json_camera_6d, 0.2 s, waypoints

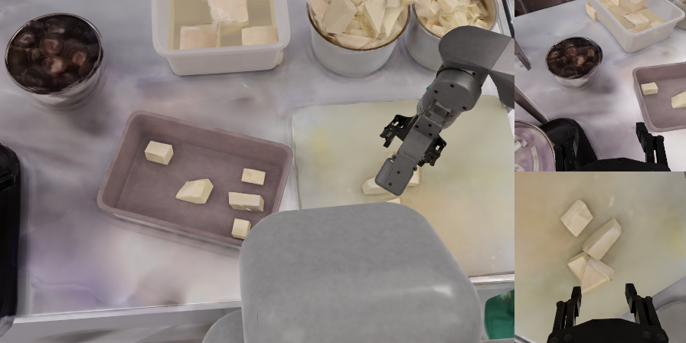R 243 -34 1047, -8 35 93, -86 -51 11, 55. L -380 -13 898, 27 -48 84, 95 29 -14, 72. Camera 1051, 0 -40 -92
{"right": {"position": [0.243, -0.034, 1.047], "rotation": [-0.511, 0.790, -0.337, -0.856, -0.505, 0.113], "gripper": 0.055}, "left": {"position": [-0.380, -0.013, 0.898], "rotation": [0.171, -0.830, -0.530, 0.948, 0.286, -0.141], "gripper": 0.072}}

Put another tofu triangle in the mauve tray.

{"right": {"position": [0.244, -0.033, 1.053], "rotation": [-0.511, 0.792, -0.334, -0.854, -0.511, 0.096], "gripper": 0.056}, "left": {"position": [-0.380, -0.013, 0.898], "rotation": [0.171, -0.830, -0.530, 0.948, 0.286, -0.141], "gripper": 0.072}}
